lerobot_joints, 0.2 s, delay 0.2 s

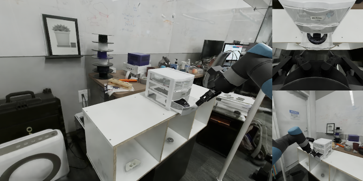R joints -212 -84 138 -169 -74 -31, 502 -79 382, 49 2 -87, 3 -100 0, 85. Camera 266 533 653, 71 -59 -39, -61 -79 8
{"j1.pos": -212.4, "j2.pos": -84.0, "j3.pos": 137.8, "j4.pos": -168.6, "j5.pos": -74.1, "j6.pos": -30.5, "grip.pos": 100}

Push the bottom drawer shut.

{"j1.pos": -214.7, "j2.pos": -78.8, "j3.pos": 142.5, "j4.pos": -182.2, "j5.pos": -70.4, "j6.pos": -31.3, "grip.pos": 100}
